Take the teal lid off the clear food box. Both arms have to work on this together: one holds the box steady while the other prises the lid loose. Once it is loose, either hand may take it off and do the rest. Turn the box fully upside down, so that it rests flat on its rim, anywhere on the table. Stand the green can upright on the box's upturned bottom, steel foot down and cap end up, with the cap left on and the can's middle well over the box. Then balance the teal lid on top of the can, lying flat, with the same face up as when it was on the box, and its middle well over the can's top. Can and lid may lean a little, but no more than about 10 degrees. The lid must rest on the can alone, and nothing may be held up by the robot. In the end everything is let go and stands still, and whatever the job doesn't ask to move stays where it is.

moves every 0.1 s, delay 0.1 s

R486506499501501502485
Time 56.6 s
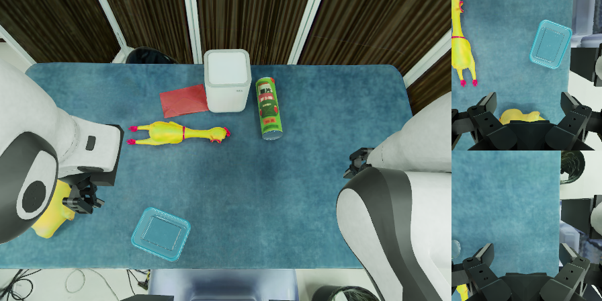C568 R565638281501600497495497400085e559549165 L439633288500600500497500400085e434549169

R472511497501502504485
R463515496502503505488
R478509498501502503500
R480508499501502504500
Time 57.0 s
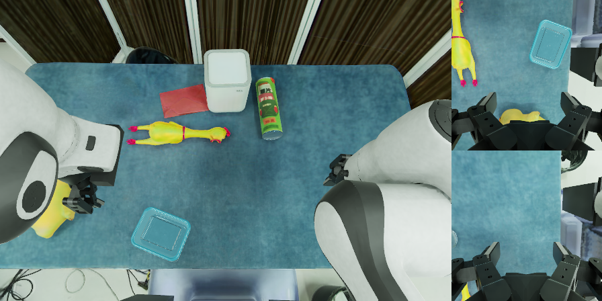C568 R554642279496600498493498400070e560549164 L439633288500600500497500400085e434549169

R473510498501503505500
R464515497502503506500
R477511498501502503500
R480509499501502503500
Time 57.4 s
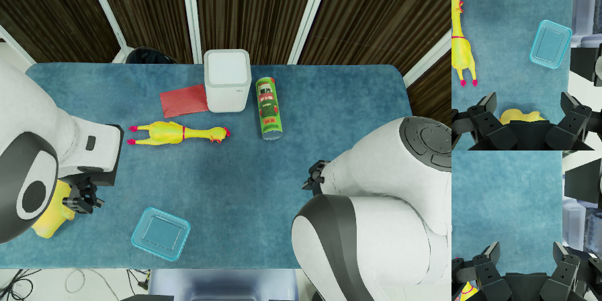C568 R543646278489599500490499401070e562550164 L439633288500600500497500400085e434549169

R474509498501502505500
R464515497502502506500
R478511498501502503500
R479510500501502503500
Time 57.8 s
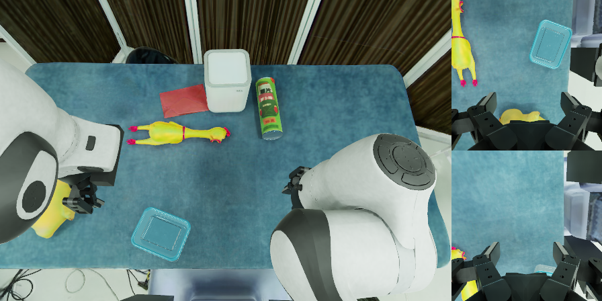C568 R533650277483599502487500401070e563549165 L439633288500600500497500400085e434549169

R472510499501503505500
R464515497501503505500
R478511498501502503500
R479509500501502504500
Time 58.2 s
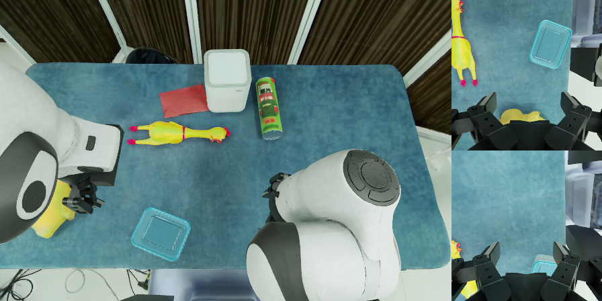C568 R522655276478597504484500401070e565548168 L439633288500600500497500400085e434549169

R473510499501502505500
R463516496501502505500
R477511498501502503500
R479509500501502504500
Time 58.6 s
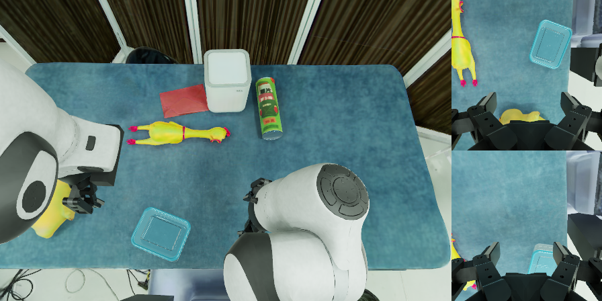C568 R511659275473596506481501402070e565546172 L439633288500600500497500400085e434549169

R474510499501503505500
R464516497502503505500e492493524
R477511498501502503500e491495516
R479508499501502504500
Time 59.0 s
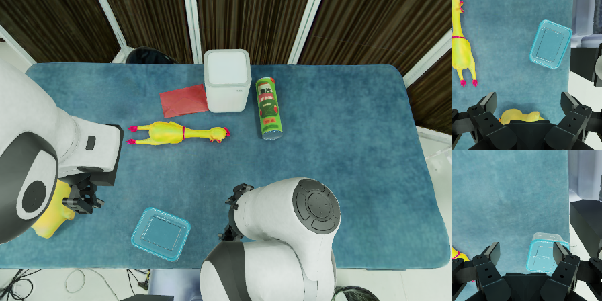C568 R501663274467594509478501403070e564544179 L439633288500600500497500400085e434549169

R473509499501502505500
R464516497502502505500
R477512499501502503500
R479508501501502504500
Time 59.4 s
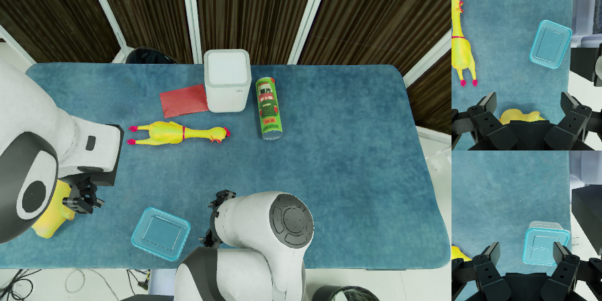C568 R489668273462592511474501403070e560542189 L439633288500600500497500400085e434549169

R474509499501502505500
R464516496502503505500
R477512499501502503500
R479508501501502504500
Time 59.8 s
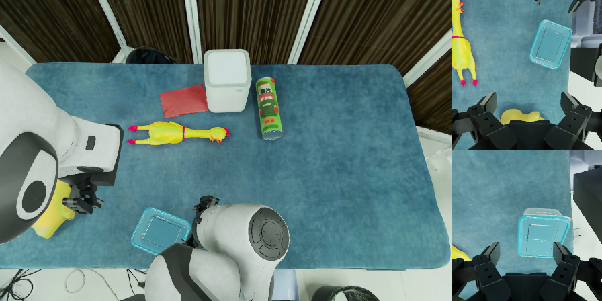C568 R478673271457589514471501404070e553542199 L439633288500600500497500400085e434549169

R474508500501502505500
R467515497502502505500
R477512499501502503500
R483507502501502503500
